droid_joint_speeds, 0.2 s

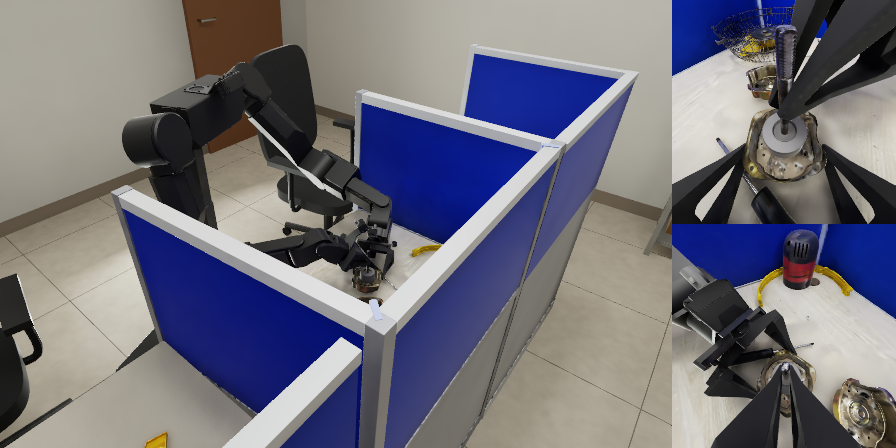R joints -15 3 18 -91 -13 20 51, 480 -22 91, 63 51 -58, 63 -78 0, 8. L joints 39 -13 -37 49 6 -65 -1, 482 0 29, 6 -87 -49, -100 -7 0, 83. Camera 732 -1009 912, -27 78 -56, 94 33 0

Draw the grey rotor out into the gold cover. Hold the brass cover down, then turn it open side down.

[-0.07, -0.03, -0.04, -0.15, -0.08, -0.02, 0.26, 1.00, 0.00, 0.01, -0.01, -0.01, 0.00, -0.01, 0.01, 0.35]
